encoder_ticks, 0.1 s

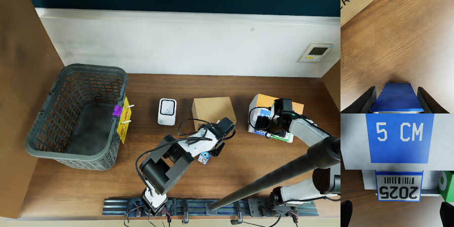R joints -4 89 53 -32 5 13, 344 -285 96, 39 -11 -92, -27 -96 0, 89. L joints -49 95 60 -36 -5 -13, 248 -4 85, 27 -18 -95, -54 -84 1, 42. Camera -119 211 940, 54 -3 -84, 0 -100 4
2004,3058,2651,1689,2104,2199,89,1496,3129,2726,1639,1993,1895,42

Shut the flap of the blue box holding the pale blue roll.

2004,3058,2651,1689,2104,2199,89,1469,3046,2603,1763,1953,1871,36
